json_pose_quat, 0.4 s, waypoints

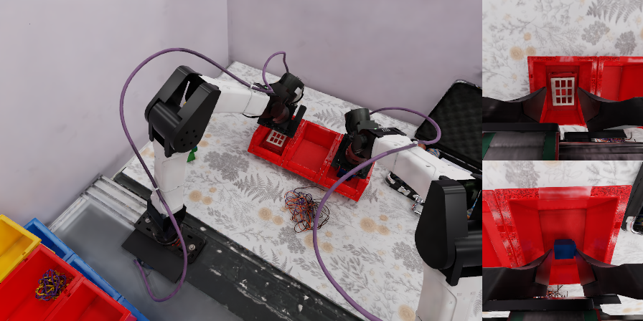R 427 -50 35, 49 0 -87, 1 -100 0, 47. L 453 192 67, 64 1 -77, 0 -100 -1, 71. Camera -118 8 706, 50 29 -81, 50 -86 0
{"right": {"position": [0.427, -0.050, 0.035], "rotation": [0.001, 0.967, 0.003, 0.256], "gripper": 0.047}, "left": {"position": [0.453, 0.192, 0.067], "rotation": [0.007, -0.940, 0.001, -0.342], "gripper": 0.071}}

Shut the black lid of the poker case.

{"right": {"position": [0.427, -0.050, 0.103], "rotation": [0.034, 0.961, 0.041, 0.270], "gripper": 0.053}, "left": {"position": [0.441, 0.208, 0.115], "rotation": [0.005, -0.941, 0.001, -0.339], "gripper": 0.079}}
